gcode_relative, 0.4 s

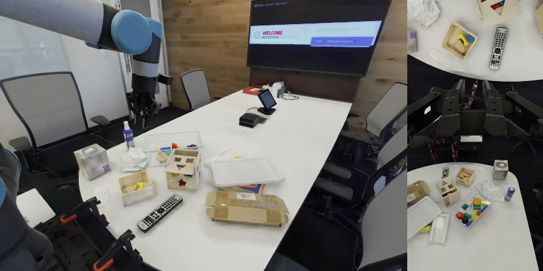R 416 56 395, -15 15 -98, 13 -98 -17, 28. Camera 65 -487 651, 70 55 -46, 62 -79 -1

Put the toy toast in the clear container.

G91 G1 X13.7 Y36.8 Z-104.5 A8.2 B-2.3 C21.3 S27.9
